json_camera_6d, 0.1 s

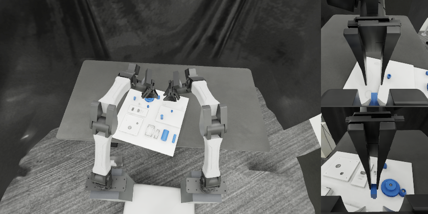R 27 -55 1015, -93 17 34, 2 -86 50, 30. L -25 -61 1007, 88 26 39, -4 87 -49, 9. Camera 961, 1 -49 -87
{"right": {"position": [0.027, -0.055, 1.015], "rotation": [-0.378, -0.473, -0.796, 0.023, -0.864, 0.503], "gripper": 0.030}, "left": {"position": [-0.025, -0.061, 1.007], "rotation": [0.472, -0.422, -0.774, -0.036, 0.868, -0.495], "gripper": 0.009}}

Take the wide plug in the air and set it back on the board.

{"right": {"position": [0.013, -0.057, 1.011], "rotation": [-0.382, -0.470, -0.796, 0.022, -0.865, 0.501], "gripper": 0.030}, "left": {"position": [-0.025, -0.061, 1.007], "rotation": [0.472, -0.422, -0.774, -0.036, 0.868, -0.495], "gripper": 0.000}}
